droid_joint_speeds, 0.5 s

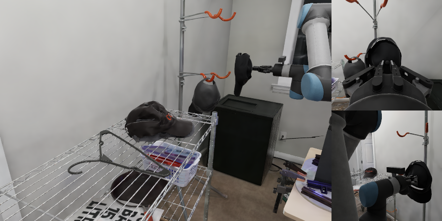R joints -245 -44 128 -260 -20 -5, 516 -248 177, 100 7 -2, 8 -100 4, 19. Camera 38 1210 406, 60 -72 -34, -77 -64 0

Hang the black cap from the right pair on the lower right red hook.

[-0.10, 0.32, -0.10, -0.27, 0.08, 0.07, 1.00]
